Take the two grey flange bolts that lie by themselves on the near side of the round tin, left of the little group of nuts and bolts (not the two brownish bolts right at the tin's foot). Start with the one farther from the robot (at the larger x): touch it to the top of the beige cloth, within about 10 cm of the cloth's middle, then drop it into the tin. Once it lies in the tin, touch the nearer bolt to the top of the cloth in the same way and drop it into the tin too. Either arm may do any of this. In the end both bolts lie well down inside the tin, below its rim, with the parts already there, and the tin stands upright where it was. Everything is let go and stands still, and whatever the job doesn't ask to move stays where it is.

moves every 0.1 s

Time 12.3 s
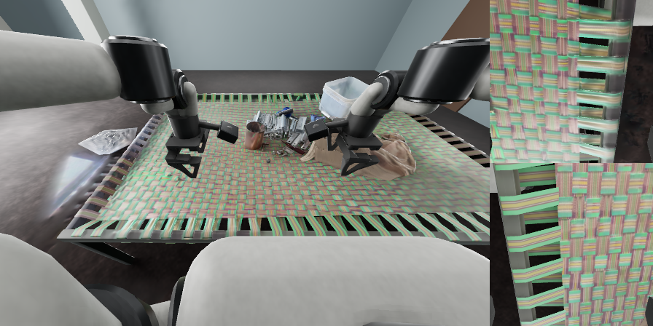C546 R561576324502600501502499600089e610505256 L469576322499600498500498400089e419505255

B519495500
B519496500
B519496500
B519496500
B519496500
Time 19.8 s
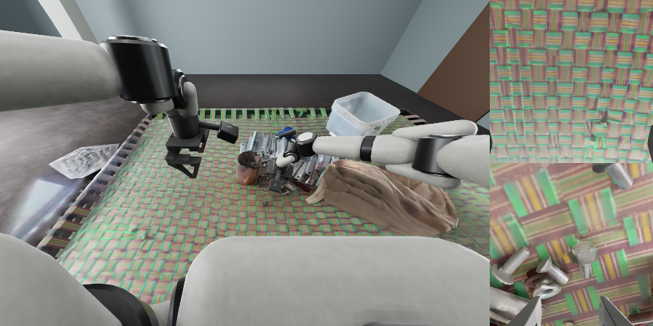C546 R536643354501600499406501534034e589547300 L469576322499600498500498400089e419505255

R498498501
R498498501
R499498501
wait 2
R498512506500498500494
R497524513500496500494
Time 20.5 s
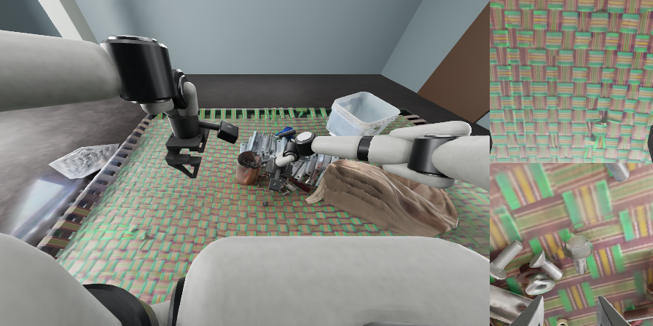C546 R535645357501600500405501532029e587549301 L469576322499600498500498400089e419505255

R496532510499497500500
R494531503
R494524501
R497519500
R499513499
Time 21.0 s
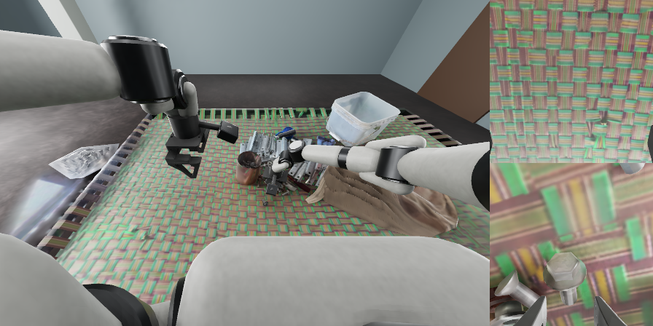C546 R534657360501600500405501530028e580557303 L469576322499600498500498400089e419505255

R500511498
R500506499
R500502499
hold
hold
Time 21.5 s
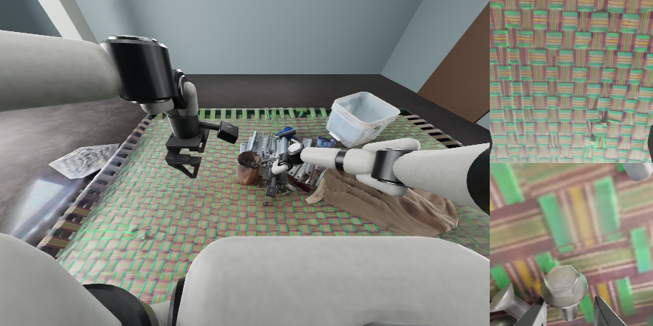C546 R534659360501600500405501530028e578559304 L469576322499600498500498400089e419505255

R501499500500499500472
R501499500500499500472
R500499500500500500486
R501499500500500500490
R501499500500500500490
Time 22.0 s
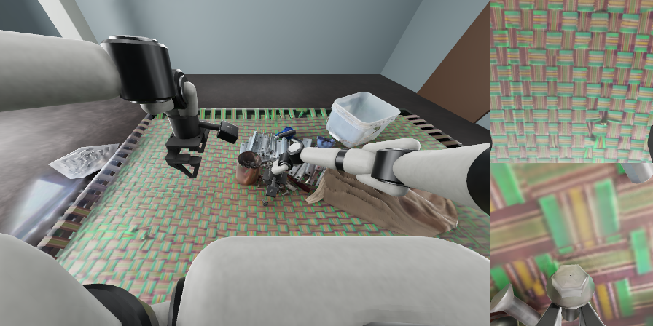C546 R534659359500600500404500529010e579558303 L469576322499600498500498400089e419505255

R500499500500500500490
R501482500500505500490
R501465500500510500490
R509446501500516499490
R525437503501521498490
R541437500501522498490
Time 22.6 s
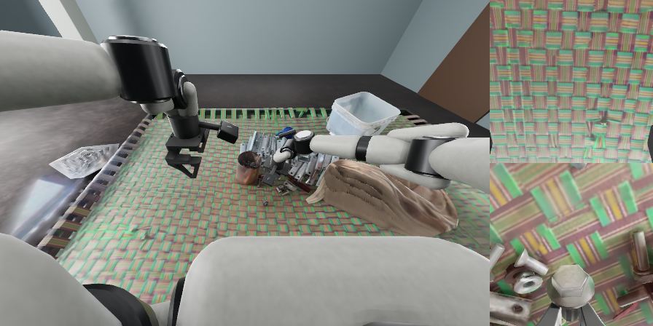C546 R534638359497600500414497551010e589547300 L469576322499600498500498400089e419505255

R550442498500521498490
R560451496499521497490
R563455495500520497490
R565460493500519498490
R566462492499520499490
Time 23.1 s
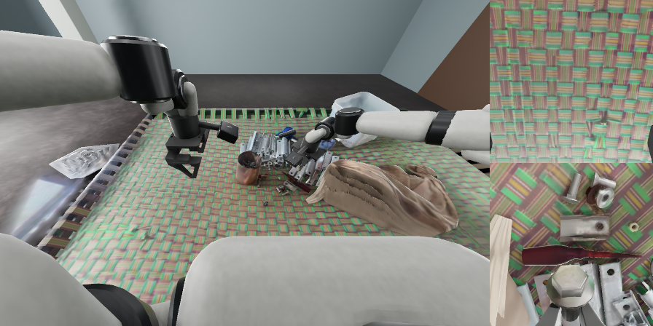C546 R560616357498600500436499577010e604529286 L469576322499600498500498400089e419505255

R569467492499521499490
R570471491500521498490
R571477491500521498490
R572481492499521499490
R573489492499521500490
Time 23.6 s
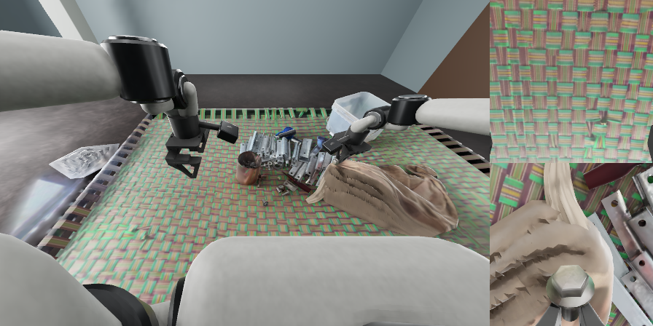C546 R593605354499600499466500594010e611520273 L469576322499600498500498400089e419505255

R575494490499521499490
R573497489500519500490
R571500488499517500490
R570502489499517500490
R565504490499516500490
